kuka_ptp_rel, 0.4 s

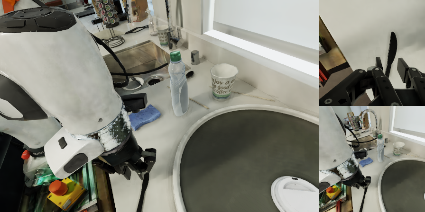R joints -34 -20 -18 -160 -10 141 73, 238 -284 55, -1 0 -100, 89 -45 0, 30. Camera 283 -482 415, 20 71 -67, 89 -41 -18

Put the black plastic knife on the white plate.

PTP_REL {A1 -0.71, A2 1.21, A3 -1.10, A4 1.02, A5 0.67, A6 0.24, A7 0.24}
GRIP(29.9)
